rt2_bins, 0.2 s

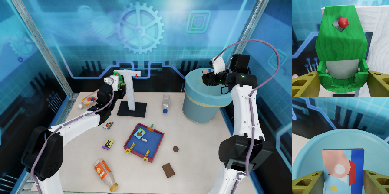R 552 -376 352, 83 18 -52, 31 -93 18, 45. L 560 121 282, 99 -7 -11, -7 -100 -1, 56. Camera -42 -63 807, 69 3 -72, 2 -100 -1

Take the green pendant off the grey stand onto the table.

0 128 128 127 128 128 128 255 128 128 128 128 128 128 217
